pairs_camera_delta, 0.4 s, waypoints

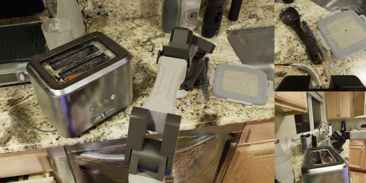R 161 -9 935, 47 14 87, 74 47 -48, 5. Camera 711, 0 -70 -71

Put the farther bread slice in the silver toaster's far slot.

position x=-2 y=-4 z=-1 rotation rx=+0.7 ry=-2.8 rz=-3.0 grip=-5
